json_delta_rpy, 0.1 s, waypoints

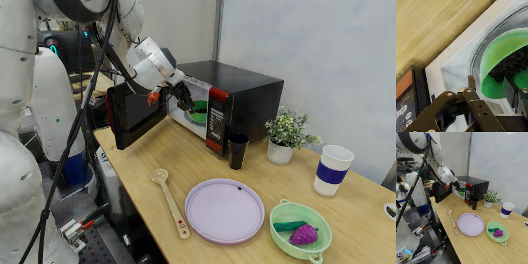R 665 219 159, 52 -18 -83, 69 66 29, 40. Camera 58 -473 572, 59 63 -50, 73 -68 1

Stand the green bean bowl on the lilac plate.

{"arm": {"position": {"x": 30.3, "y": -23.3, "z": -29.2}, "rotation": {"roll": 0.0, "pitch": 0.0, "yaw": -0.1}, "grip": 0.47}}
